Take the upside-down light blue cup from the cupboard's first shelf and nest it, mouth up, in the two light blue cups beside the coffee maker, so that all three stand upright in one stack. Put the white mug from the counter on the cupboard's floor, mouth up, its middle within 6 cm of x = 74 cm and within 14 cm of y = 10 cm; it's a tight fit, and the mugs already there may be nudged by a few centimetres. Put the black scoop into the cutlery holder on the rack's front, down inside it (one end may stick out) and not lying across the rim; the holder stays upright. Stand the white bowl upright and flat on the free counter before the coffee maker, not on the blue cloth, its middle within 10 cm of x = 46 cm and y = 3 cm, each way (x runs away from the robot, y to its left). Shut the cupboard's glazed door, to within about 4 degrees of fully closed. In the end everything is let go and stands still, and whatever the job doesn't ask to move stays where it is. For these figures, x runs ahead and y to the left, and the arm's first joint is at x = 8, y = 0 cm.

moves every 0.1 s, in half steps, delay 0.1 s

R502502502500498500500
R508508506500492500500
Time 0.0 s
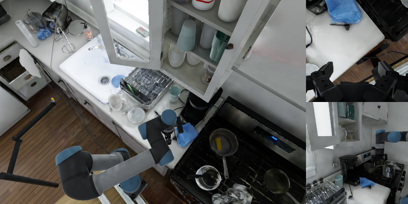C562 R524791345501600501515500401085

R518520514500482500500
R531532523498468500500
R541548535498454500500
R549566543496442502500
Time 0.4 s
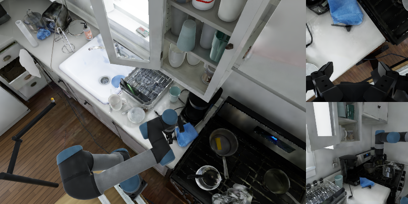C562 R526792347502600501521500402085

R555582553496430502500
R559596559496422502500
R561608563496414502500
R562620567496408502500
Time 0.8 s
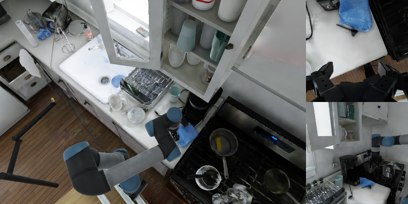C562 R533800353502600500546499411085

R558630569496402504500
R552636569494400504500
R544642567494400504500
R538644565494402504500
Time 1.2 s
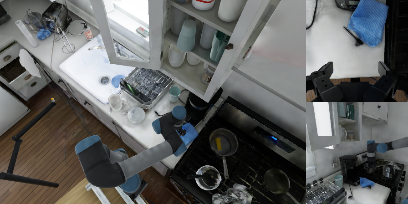C562 R541814361501600499577499436085

R529642559496404504500
R521638556496408504500
R513630548496416504500
R507618542496424504500
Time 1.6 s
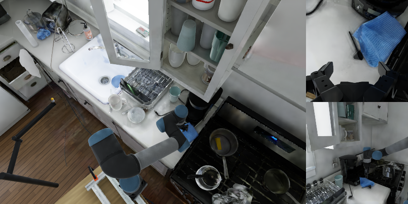C562 R546830369501600498596499471085

R503604534496436504500
R499586526496448502500
R496564516498462502500
R496544508498474502500
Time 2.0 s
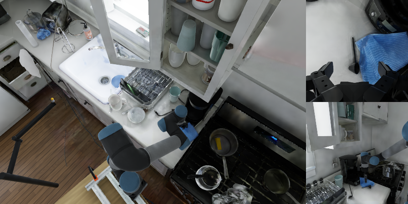C562 R547842374501600497600499499085

R494528504498486502500
R494518500498492502500
R494512498
R494510498
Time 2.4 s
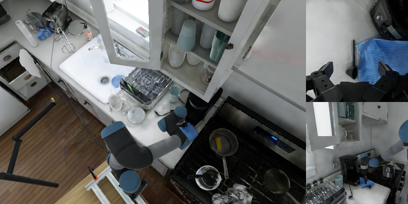C562 R547845375501600497600499507085

R494508498
R494506498
R496504498
R498502498
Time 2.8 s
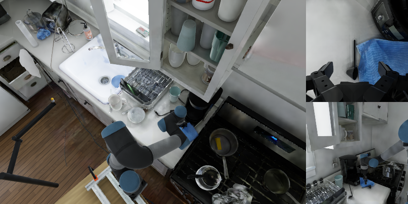C562 R547846375500600496600500508085

hold
hold
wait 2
R500512498500500500460
R500524498500500500460
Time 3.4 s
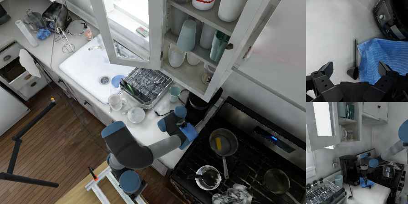C562 R546847374500600496600500508085

R500534498500500500460
R500542498
R500546496502500500460
R498548496502500500460
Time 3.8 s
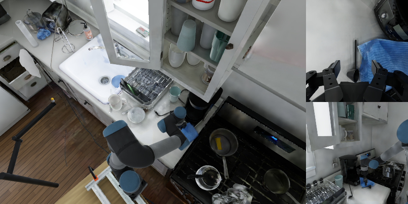C562 R546850374500600496600500508052

R498550496502500500469
R498542498500500500470
R500538498500500500478
R500532498500500500491
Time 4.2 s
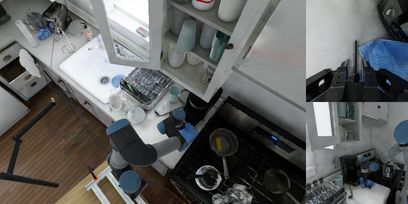C562 R546856374500600496600501508020

R502526500
R502522500
R502516500
R502512500
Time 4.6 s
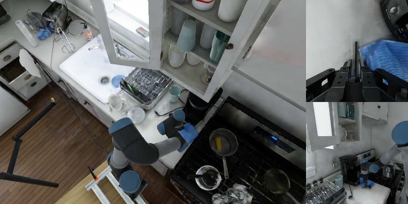C562 R546859374500600496600501508015

R502508500500502500485
R502504500500502500485
R502502500500502500485
hold
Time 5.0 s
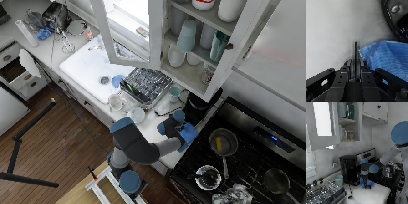C562 R546860374500600496600501508010

R502500500500500498495
R500498500
hold
hold
hold
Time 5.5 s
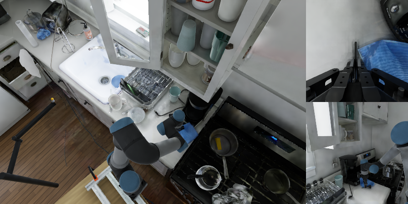C562 R546860374500600496600500508004

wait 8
R500490500
R500482500
R492442506502500500496
R486404512504502500496
R474382521514506498496
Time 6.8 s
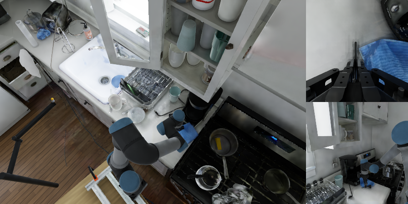C562 R545858373500600496600501508004

R463374527522512495496
R451380533534516495496
R441388537542522493496
R435398538548524493496
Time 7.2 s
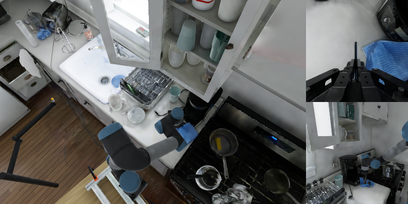C562 R541845376501600503600499503004

R431404538552526493496
R429408538554528493496
R429410538554528493496
R427410538554528493496
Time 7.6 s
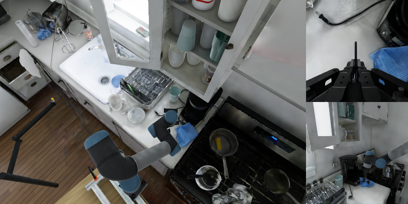C562 R533833381505597523600497492004

R427410538554528493496
R427410538554528493496
R427410538556528491496
R431416536552526493496
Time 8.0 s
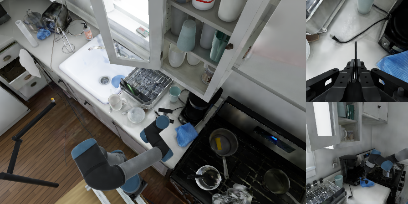C562 R525823385512590543598497479004

R435420534550524493496
R447436525540520495496
R458448519532514495496
R472464513520510498496
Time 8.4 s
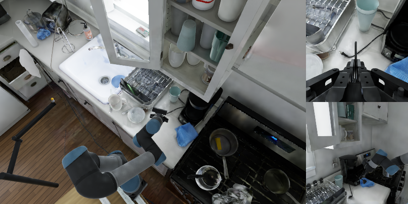C562 R517814389520579558595499469004

R482478508512506498496
R490486504506502498496
R494492502
R496494502
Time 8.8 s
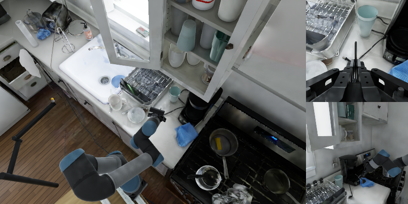C562 R515811390522575562594500466004

R498496502
R498496500
hold
hold
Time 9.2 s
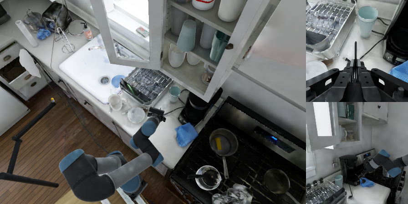C562 R515811390523575563594500466004

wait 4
R502502504
R504498514502502496496
R509496528502504492496
R511490548506506484496
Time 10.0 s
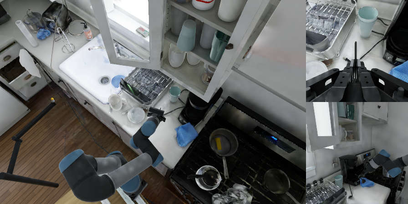C562 R514811390523574563594499466004

R514482570507508478496
R510476592513510472496
R503472610519512470496
R491468624525514467496
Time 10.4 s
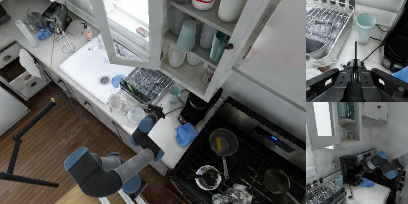C562 R516809397531571564593493463004

R473466633533516467496
R455466635541516469496
R435468632547518473496
R417472620552516479496
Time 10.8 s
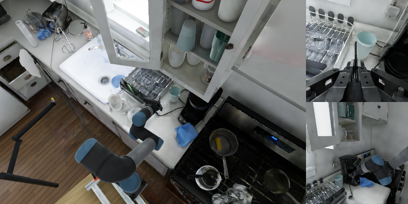C562 R514806412544558569589485456004

R402476606556516483496
R394484586556514489496
R394490568554512493496
R399496548548510497496
